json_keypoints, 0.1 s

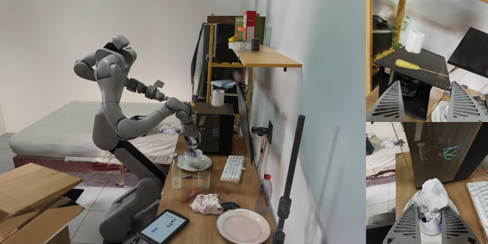R 413 36 154, 12 60 -79, 97 -23 -3, 59. L 300 261 327, 93 1 -37, 14 -93 33, 119. Camera 522 -1544 862, -10 93 -34, 99 11 0
{"right": {"points": [399.0, -35.5, 249.4, 374.9, 45.5, 155.5, 451.6, 27.3, 153.2]}, "left": {"points": [188.4, 259.1, 371.5, 309.8, 195.6, 350.2, 290.2, 325.6, 304.8]}}

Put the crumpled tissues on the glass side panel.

{"right": {"points": [415.9, -33.8, 303.1, 388.0, 52.2, 215.3, 462.9, 35.5, 208.9]}}
